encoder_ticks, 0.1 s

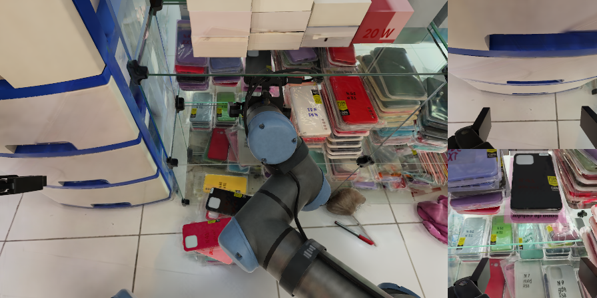R joints -43 -88 -108 -37 54 37, 601 -112 385, 76 -5 -64, -7 -100 0, 88. L joints -44 -53 -111 -85 71 39, 368 393 426, 47 0 -88, 3 -100 2, 88. Camera 162 -19 916, 50 -1 -87, -1 -100 0
1559,1049,821,1623,2657,2472,88,1543,1441,786,1076,2854,2497,88

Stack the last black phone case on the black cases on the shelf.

1664,1153,746,1528,2601,2578,88,1543,1441,786,1076,2854,2497,88
